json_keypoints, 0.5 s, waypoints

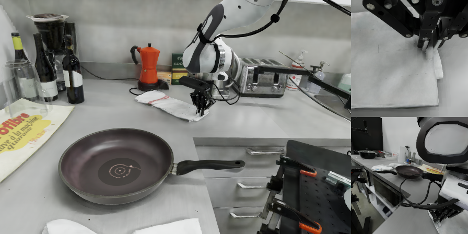R 548 -369 19, 1 -1 -100, -95 33 -1, 9. Camera 276 523 466, 36 -82 -46, -90 -43 7
{"arm": {"points": [547.7, -368.2, 138.9, 562.2, -374.2, 19.0, 534.8, -364.7, 18.7]}}

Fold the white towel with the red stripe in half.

{"arm": {"points": [529.6, -361.8, 178.5, 538.9, -364.8, 58.5, 519.8, -358.0, 58.5]}}
